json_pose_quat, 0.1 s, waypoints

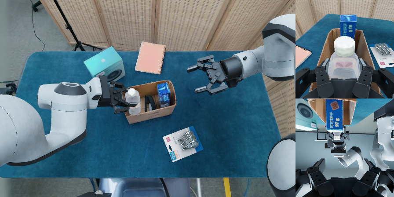R 526 -178 297, -28 94 -20, -96 -29 -1, 77. L 496 51 177, 26 -82 -51, -95 -31 1, 55. Camera 224 -31 830, 38 2 -92, 6 -100 0
{"right": {"position": [0.526, -0.178, 0.297], "rotation": [0.380, -0.622, 0.460, 0.508], "gripper": 0.077}, "left": {"position": [0.496, 0.051, 0.177], "rotation": [0.294, 0.705, -0.510, 0.395], "gripper": 0.055}}

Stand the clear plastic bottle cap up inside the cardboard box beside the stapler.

{"right": {"rotation": [0.380, -0.621, 0.461, 0.507], "gripper": 0.076}, "left": {"position": [0.495, 0.045, 0.166], "rotation": [0.297, 0.706, -0.509, 0.393], "gripper": 0.016}}
